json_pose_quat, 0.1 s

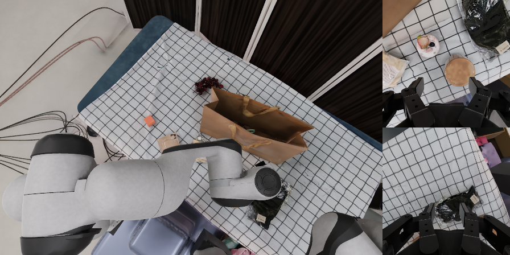R 342 -436 283, 0 0 -100, -87 50 0, 40. L 311 -152 181, 0 1 -100, -49 -87 0, 70. Camera 187 -16 1079, 23 15 -96, 56 -83 0
{"right": {"position": [0.342, -0.436, 0.283], "rotation": [0.001, 0.502, -0.865, -0.001], "gripper": 0.040}, "left": {"position": [0.311, -0.152, 0.181], "rotation": [0.002, -0.968, 0.251, 0.003], "gripper": 0.070}}

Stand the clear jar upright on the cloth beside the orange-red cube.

{"left": {"position": [0.291, -0.153, 0.153], "rotation": [0.002, -0.968, 0.252, -0.003]}}
